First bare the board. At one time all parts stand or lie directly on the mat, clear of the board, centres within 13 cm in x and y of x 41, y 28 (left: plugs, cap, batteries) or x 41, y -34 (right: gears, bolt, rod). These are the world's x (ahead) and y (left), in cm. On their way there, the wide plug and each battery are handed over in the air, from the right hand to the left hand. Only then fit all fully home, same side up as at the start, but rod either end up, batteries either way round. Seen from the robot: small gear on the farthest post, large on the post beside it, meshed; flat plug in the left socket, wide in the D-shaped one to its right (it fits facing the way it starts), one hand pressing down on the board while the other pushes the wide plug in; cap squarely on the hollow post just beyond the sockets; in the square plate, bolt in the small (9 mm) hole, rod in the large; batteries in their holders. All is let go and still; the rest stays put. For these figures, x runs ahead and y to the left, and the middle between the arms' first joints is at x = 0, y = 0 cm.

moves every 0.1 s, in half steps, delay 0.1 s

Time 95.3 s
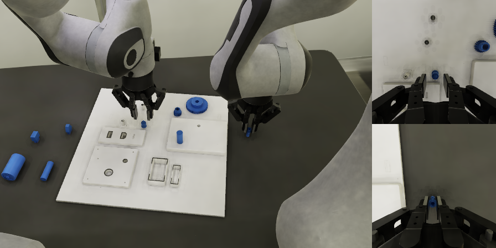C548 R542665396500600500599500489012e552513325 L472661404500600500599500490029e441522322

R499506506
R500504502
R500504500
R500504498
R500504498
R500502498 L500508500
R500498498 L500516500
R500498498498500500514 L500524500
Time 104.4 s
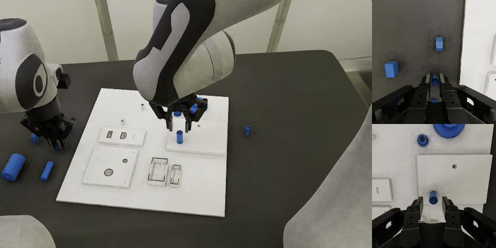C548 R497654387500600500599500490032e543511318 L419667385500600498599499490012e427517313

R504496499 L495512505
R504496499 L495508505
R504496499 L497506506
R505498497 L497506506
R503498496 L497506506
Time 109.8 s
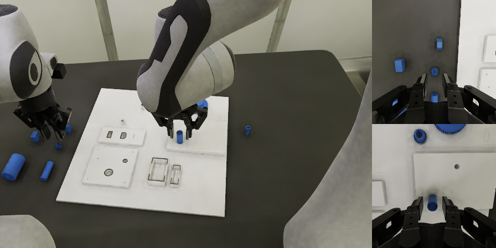C548 R497661387500600500599500489032e541513323 L419660385501600500599499490025e429513307

hold
R500500500500500500468
R500500500500500500468
R500500500500500500472
R500500500500500500481
R500502500500500500485
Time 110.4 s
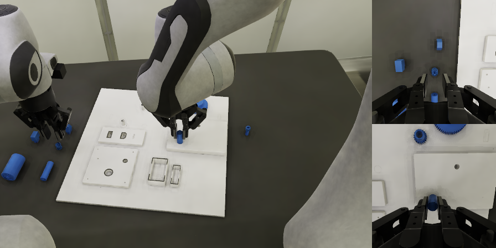C548 R497661387500600500599500489015e541513323 L419660386501600500599499490025e429513307

R500502500500500500485
R500494500500500500485
R500486498
R502478498
R503474496
R503462496
R505452495
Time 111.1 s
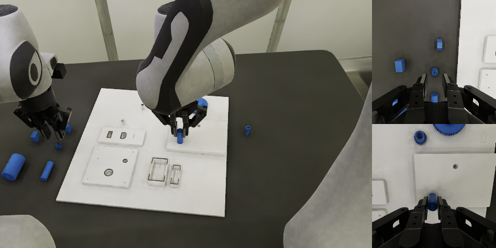C548 R498658387500600500599500489015e542512320 L419660386501600500599499490025e429513307

R536440490
R565432485
R590446483
R605464481
R607482480
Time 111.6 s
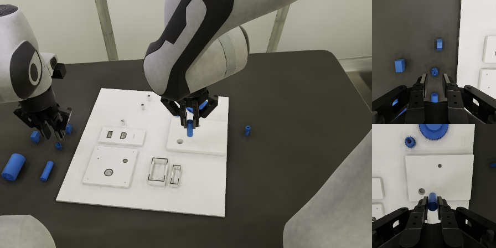C548 R506649386502600501599498489015e548509312 L419660386501600500599499490025e429513307

R578492483
R574496484
R573498486
R586498486
R568498491
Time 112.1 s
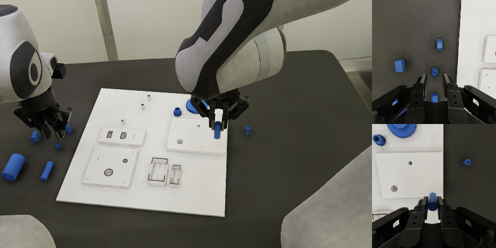C548 R522648383502600499599498488015e555507304 L419660386501600500599499490025e429513307

R574496492
R578496493
R590498493504496503490
R571498498504496503490
R569514498504496503490
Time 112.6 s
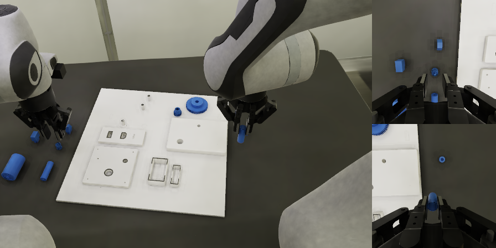C548 R536648380501600498599499487015e559506300 L419660386501600500599499490025e429513307

R561528498506496501490
R553530501506494501490
R538542504504494501490
R523548508504496501490
R514548513
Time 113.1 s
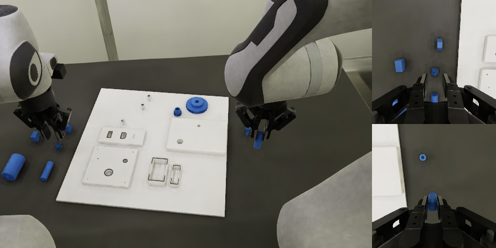C548 R545651378500600499599500487015e561506299 L419660385501600500599499490025e429513307

R510548514
R509544516
R508540515
R506536515
R506528515
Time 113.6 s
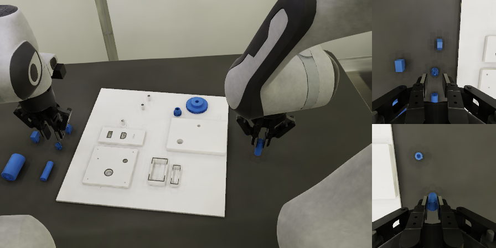C548 R546657377500600499599499488015e559507306 L419660385501600500599499490025e429513307

R503524517
R503522517
R503520519
R503520517
R501520516
